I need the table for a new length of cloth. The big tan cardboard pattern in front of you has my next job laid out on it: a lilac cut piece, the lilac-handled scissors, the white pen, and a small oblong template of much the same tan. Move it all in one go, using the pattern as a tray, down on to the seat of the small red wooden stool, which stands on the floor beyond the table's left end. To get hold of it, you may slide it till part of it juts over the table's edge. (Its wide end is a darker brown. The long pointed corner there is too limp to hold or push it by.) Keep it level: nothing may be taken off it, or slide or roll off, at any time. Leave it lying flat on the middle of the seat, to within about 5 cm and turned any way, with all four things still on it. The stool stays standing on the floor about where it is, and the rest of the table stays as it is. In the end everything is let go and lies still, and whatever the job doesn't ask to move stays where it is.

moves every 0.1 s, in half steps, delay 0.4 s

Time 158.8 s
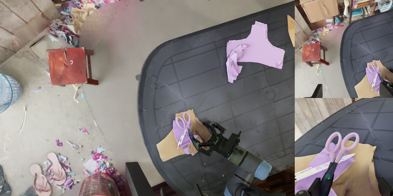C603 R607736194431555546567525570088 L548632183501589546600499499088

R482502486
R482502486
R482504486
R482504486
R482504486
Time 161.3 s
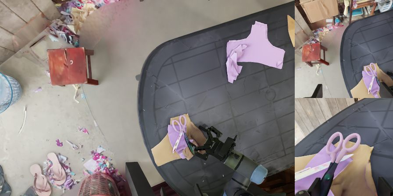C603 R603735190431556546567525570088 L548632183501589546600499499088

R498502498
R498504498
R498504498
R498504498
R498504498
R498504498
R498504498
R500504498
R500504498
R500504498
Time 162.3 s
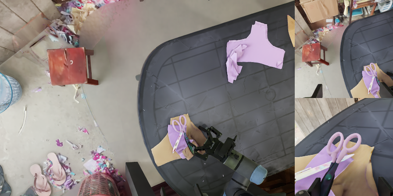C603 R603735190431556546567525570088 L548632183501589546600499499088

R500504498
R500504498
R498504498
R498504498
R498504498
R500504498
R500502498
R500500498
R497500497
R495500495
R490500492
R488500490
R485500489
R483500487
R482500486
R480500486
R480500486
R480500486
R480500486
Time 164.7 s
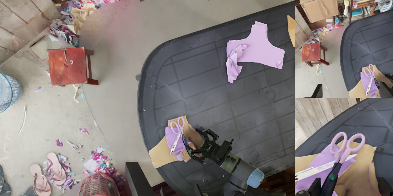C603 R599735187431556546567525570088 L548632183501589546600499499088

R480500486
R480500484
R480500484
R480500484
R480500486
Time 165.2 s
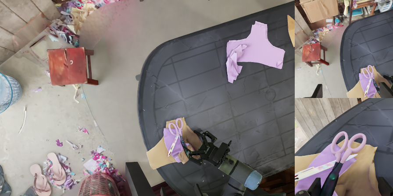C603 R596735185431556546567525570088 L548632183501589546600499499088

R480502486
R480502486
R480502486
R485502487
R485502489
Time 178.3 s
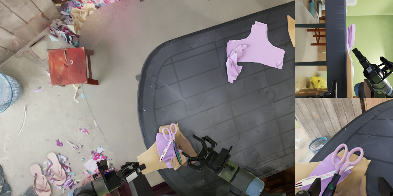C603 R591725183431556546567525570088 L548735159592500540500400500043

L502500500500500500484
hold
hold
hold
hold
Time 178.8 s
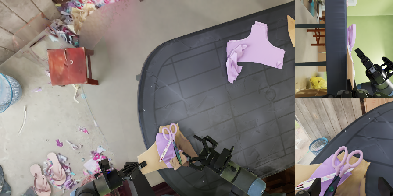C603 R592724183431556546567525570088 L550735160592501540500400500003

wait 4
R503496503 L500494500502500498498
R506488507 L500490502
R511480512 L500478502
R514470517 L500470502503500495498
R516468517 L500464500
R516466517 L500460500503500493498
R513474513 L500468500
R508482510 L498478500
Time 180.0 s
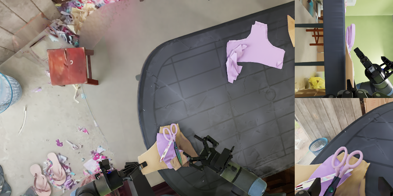C603 R592723184431556546567525570088 L550734160592499540499400500002

R506488507 L498488500
R503494503 L498494500
R500496502
R500496502
hold
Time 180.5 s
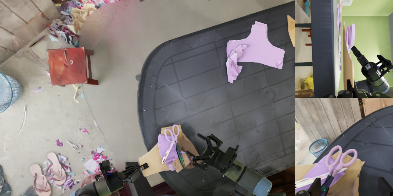C603 R594719186431556546567525570088 L550729160592496540497400499002

hold
hold
hold
hold
hold
L497500505500498500498
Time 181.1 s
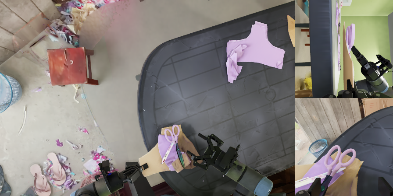C603 R594718186431556546567525570088 L550729160592496540496400499002

L490500519500494500498
L478502538500488500498
L463502562498480500498
L446504586498472500498
L427504611498464500498
L407506632498456500498
L388506650498450500498
L370504662496444501498
L354504672496438501498
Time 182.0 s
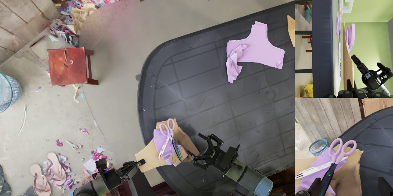C603 R594718186431556546567525570088 L546729166588497547497400499002

L339502680496434501498
L325500681498432500498
L317498679498430502498
L309496672498430502498
L307494662498430502498
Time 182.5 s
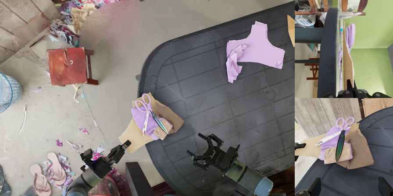C603 R594718186431556546567525570088 L529729189573498569498400499002

L309492652498430500498
L312490639500432500498
L321488624500436500498
L331488608500440500498
L348488591500446500498
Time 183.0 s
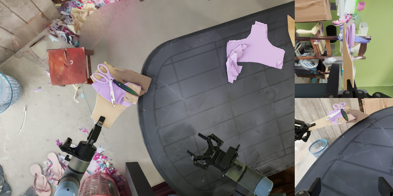C603 R594718186431556546567525570088 L504729213547500588500400500002

L366488577500452500498
L386490560500458500498
L410492547500466500498
L436496533500476500498
L459498519500484500498
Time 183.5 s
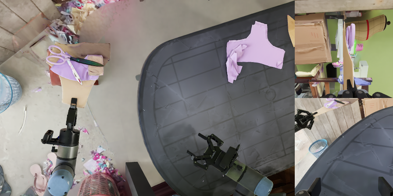C603 R594718186431556546567525570088 L475727234512500599500400500002

L476500512500492500498
L489502507
L495502503
hold
hold
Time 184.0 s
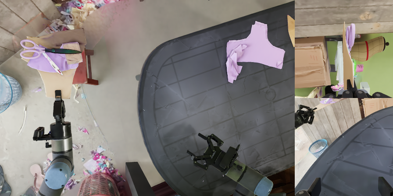C603 R594718186431556546567525570088 L462726240496500600500400500002

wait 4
L496510501
L485536507
L469576515500500498498
L452628523497500497498
L441682530
L439734530497500495498
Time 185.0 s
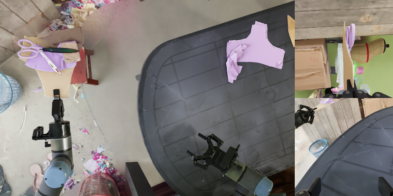C603 R594718186431556546567525570088 L461726241494500600500400500002

L454694523
L461728519499500494498
L474760512499500494498
L483712508
L498746500497500495498
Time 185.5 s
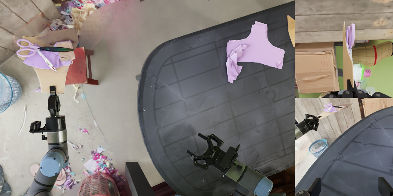C603 R594718186431556546567525570088 L454747245494501600498400501002

L517766492497500495498
L519714492
L533732484497500497498
L546732477497500497498
L557732473499500494498
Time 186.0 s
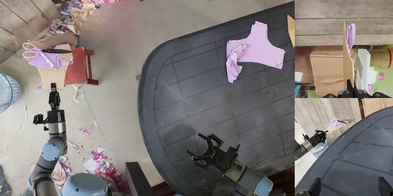C603 R594718186431556546567525570088 L450782247494502600495400502002

L559710472
L552664476
L537608483
L522562489
L513532493
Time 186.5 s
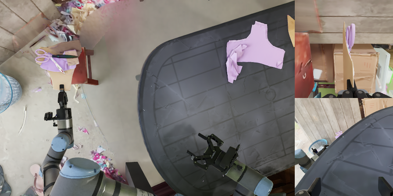C603 R594718186431556546567525570088 L455817244495504600493400504002

L505514497
L502506498
hold
hold
hold
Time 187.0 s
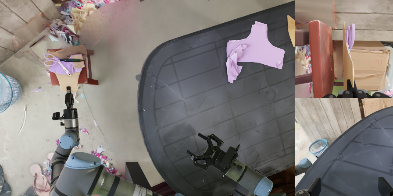C603 R594718186431556546567525570088 L460834242495504600492400504002

hold
L502506500
L504510499
L506516501
L506516501
L506516501
L506516501
L506516501
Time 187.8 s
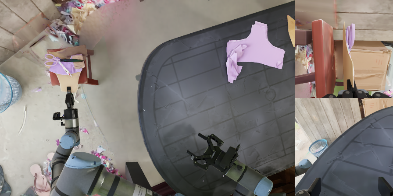C603 R594718186431556546567525570088 L461835241495504600492400503002

L506516501
L506514501
L504512501
L504510499
L502510500
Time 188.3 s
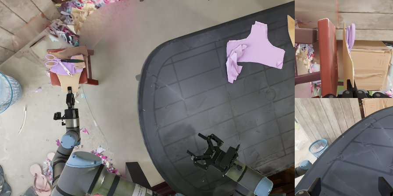C603 R594718186431556546567525570088 L461837241495504600492400503002

L502510500
L502510500
L502510502
L502508500
L502508500
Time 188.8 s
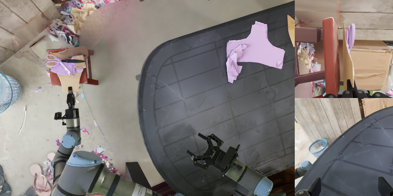C603 R594718186431556546567525570088 L462839241495504600492400503002

L502508500
L502508500
L502508500
L502508500
L502508500
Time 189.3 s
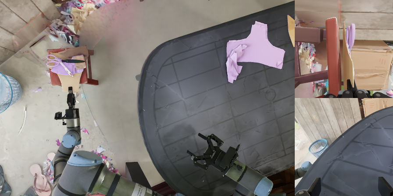C603 R594718186431556546567525570088 L462840241495504600492400503002

L502508500
L502506500
L502504500498500500540
L502504502498500500540
L500502502498500500540
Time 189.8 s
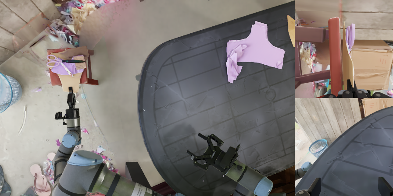C603 R594718186431556546567525570088 L462841241495504600492400503002

L500500502500500500540
L500500502500500500536
L500498502500500500520
hold
hold
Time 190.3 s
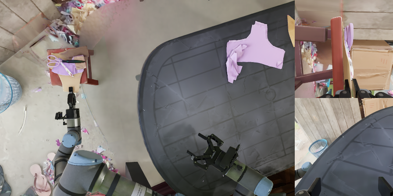C603 R594718186431556546567525570088 L462842241495505600492400504017

hold
hold
hold
hold
hold
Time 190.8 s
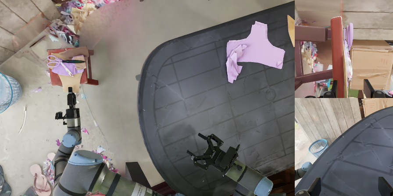C603 R594718186431556546567525570088 L462842241495505600492400504045

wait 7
L500496465
L503486403
L506478372
L506480388
L507484421
L504490454
L503494477
L502496489
L501498496
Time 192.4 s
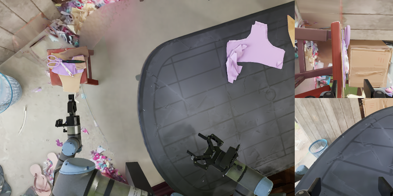C603 R594718186431556546567525570088 L463840229495505600491400504045

hold
hold
hold
hold
hold
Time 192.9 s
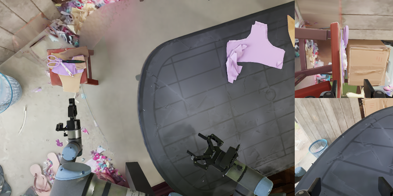C603 R594718186431556546567525570088 L463839225495505600492400504045

hold
hold
hold
hold
hold
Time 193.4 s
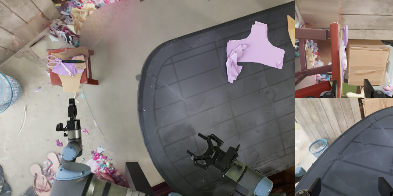C603 R594718186431556546567525570088 L463839225495505600492400504045

hold
hold
hold
hold
hold
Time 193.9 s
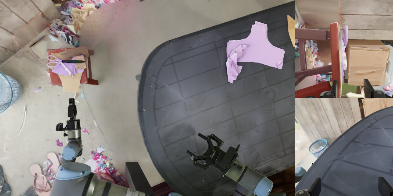C603 R594718186431556546567525570088 L463839225495505600492400504045

done
